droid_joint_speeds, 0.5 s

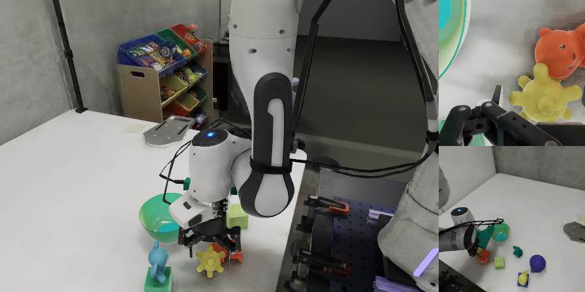R joints 1 40 1 -140 -28 180 -71, 428 64 34, 1 1 -100, -98 -20 -2, 88. Camera 242 520 657, 29 -80 -52, -94 -34 0

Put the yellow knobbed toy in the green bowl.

[0.00, 0.00, -0.01, 0.00, -0.07, 0.01, 0.06, 0.45]
